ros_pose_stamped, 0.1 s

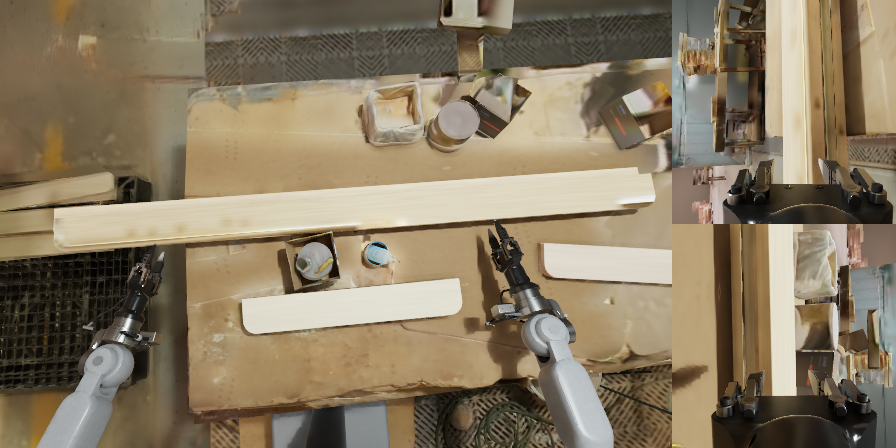R 622 -510 107, 92 12 -37, 38 0 93, 48. L 623 408 108, 91 -20 -37, -38 0 -93, 47. Camera 522 -72 1088, 14 -1 -99, -7 -100 0
right_pose: {position: {x: 0.6215, y: -0.5101, z: 0.1075}, orientation: {x: 0.563, y: 0.608, z: 0.430, w: 0.359}}
right_gripper: {position: 0.0477}
left_pose: {position: {x: 0.6230, y: 0.4079, z: 0.1075}, orientation: {x: -0.543, y: 0.623, z: -0.454, w: 0.333}}
left_gripper: {position: 0.0474}

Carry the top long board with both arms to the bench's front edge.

right_pose: {position: {x: 0.6183, y: -0.5332, z: 0.0791}, orientation: {x: 0.540, y: 0.591, z: 0.455, w: 0.389}}
right_gripper: {position: 0.0481}
left_pose: {position: {x: 0.6184, y: 0.4401, z: 0.0775}, orientation: {x: -0.523, y: 0.604, z: -0.478, w: 0.364}}
left_gripper: {position: 0.0482}
